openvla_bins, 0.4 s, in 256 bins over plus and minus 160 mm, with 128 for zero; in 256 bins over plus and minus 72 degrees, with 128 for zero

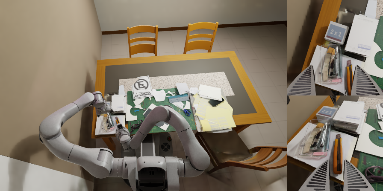R -196 280 1360, -26 -7 96, 91 -35 22, 40. L -307 147 1319, -6 38 92, 93 -30 19, 109. Camera 1359, 0 -52 -85

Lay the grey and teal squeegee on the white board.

161 87 94 124 129 114 89 128 128 128 128 128 128 209
